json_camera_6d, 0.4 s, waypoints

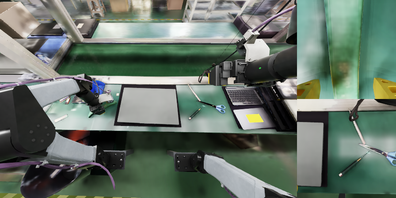R 275 -69 319, 1 0 100, 100 0 -1, 93. L -303 55 588, 2 47 88, 48 77 -42, 51. Camera 561, -2 -46 -89
{"right": {"position": [0.275, -0.069, 0.319], "rotation": [0.004, -1.000, -0.005, 1.000, 0.004, -0.006], "gripper": 0.093}, "left": {"position": [-0.303, 0.055, 0.588], "rotation": [0.877, -0.432, 0.211, 0.481, 0.772, -0.417], "gripper": 0.051}}

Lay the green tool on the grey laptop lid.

{"right": {"position": [0.275, -0.069, 0.319], "rotation": [0.004, -1.000, -0.005, 1.000, 0.004, -0.006], "gripper": 0.093}, "left": {"position": [-0.303, 0.054, 0.590], "rotation": [0.881, -0.427, 0.203, 0.473, 0.780, -0.411], "gripper": 0.009}}
